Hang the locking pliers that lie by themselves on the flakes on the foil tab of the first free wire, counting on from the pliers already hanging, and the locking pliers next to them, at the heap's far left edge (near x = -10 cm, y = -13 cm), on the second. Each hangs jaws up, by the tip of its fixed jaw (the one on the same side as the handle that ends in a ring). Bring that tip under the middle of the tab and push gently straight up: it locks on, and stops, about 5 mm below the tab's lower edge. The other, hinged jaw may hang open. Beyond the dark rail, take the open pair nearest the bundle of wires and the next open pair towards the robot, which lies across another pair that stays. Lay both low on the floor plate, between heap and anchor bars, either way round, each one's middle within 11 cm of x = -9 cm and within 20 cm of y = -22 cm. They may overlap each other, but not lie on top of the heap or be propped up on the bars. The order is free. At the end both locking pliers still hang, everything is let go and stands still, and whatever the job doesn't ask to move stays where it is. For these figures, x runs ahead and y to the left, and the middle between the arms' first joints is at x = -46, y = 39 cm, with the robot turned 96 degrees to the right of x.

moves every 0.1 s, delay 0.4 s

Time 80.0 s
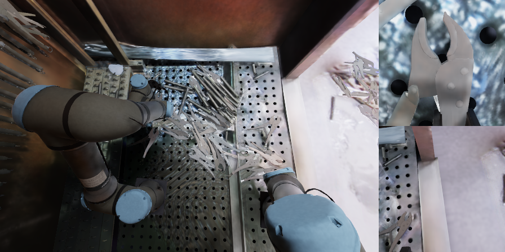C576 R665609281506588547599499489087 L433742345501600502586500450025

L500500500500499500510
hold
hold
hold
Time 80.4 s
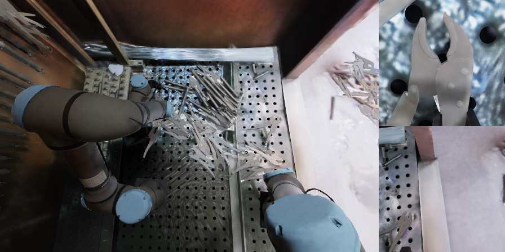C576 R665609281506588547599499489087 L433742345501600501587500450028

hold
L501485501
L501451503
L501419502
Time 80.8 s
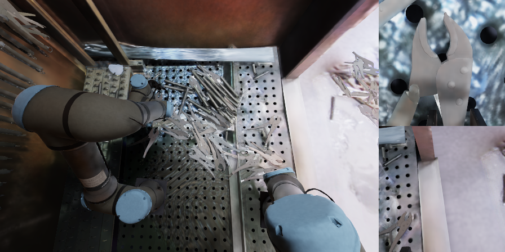C576 R665609281506588547599499489087 L433742345501600501587500450035

L500423499
L499458497
L500489499
hold
hold
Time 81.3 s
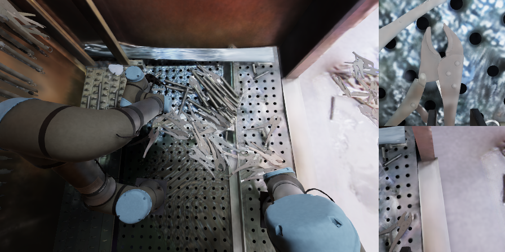C576 R665609281506588547599499489087 L433720345501600501587500451035

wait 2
L500501500500500500540
L500500500500500500540
L500500500500500500540
L500500500500500500539
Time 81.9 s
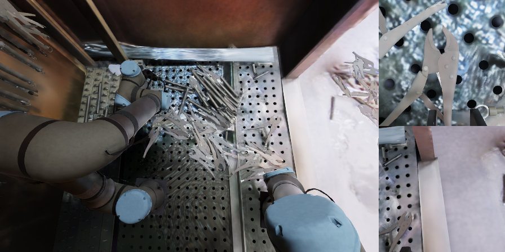C576 R665609281506588547599499489087 L433717345501600502587500451035

L500500500500500500527
L500500500500500500514
hold
hold
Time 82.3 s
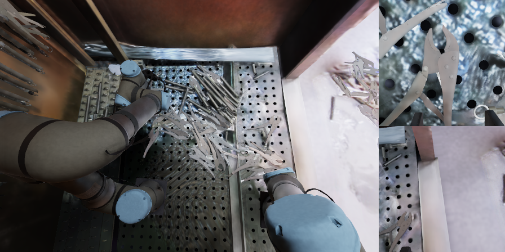C576 R665609281506588547599499489087 L433717345501600502587500451074

hold
hold
hold
hold
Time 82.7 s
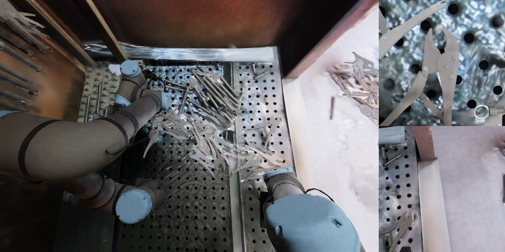C576 R665609281506588547599499489087 L433717345501600502587500451087

hold
hold
hold
hold
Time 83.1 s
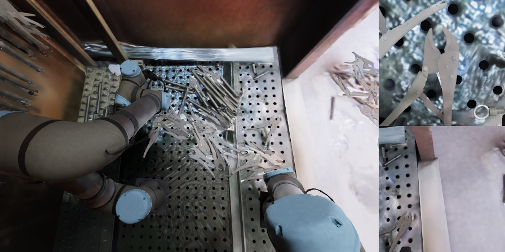C576 R665609281506588547599499489087 L433717345501600502587500451087

hold
hold
hold
hold
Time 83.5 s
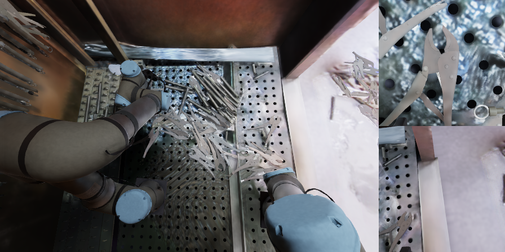C576 R665609281506588547599499489087 L433717345501600502587500451087

done
